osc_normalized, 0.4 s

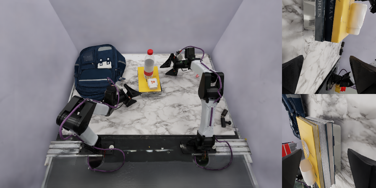R 526 -141 94, 35 80 -49, 0 -53 -85, 89. L 306 66 80, 56 -75 -35, 12 -34 93, 89. Camera -111 43 853, 49 -1 -87, -1 -100 0

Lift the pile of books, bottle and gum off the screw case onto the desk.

[0.031, 0.026, -0.095, 0.067, 0.067, 0.019, -1.00, -0.039, -0.033, -0.078, -0.036, 0.080, -0.028, -1.00]
